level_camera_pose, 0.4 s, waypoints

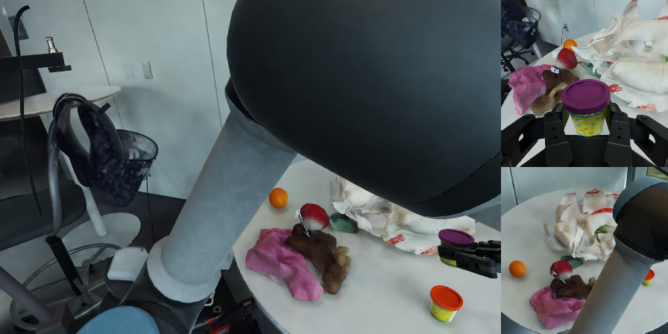R 346 385 380, -44 44 78, 90 18 41, 41. Camera 546, -4 44 90, 100 9 0
R587596345456544578590518541041

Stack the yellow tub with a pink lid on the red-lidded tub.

R586608340461535585592506539001
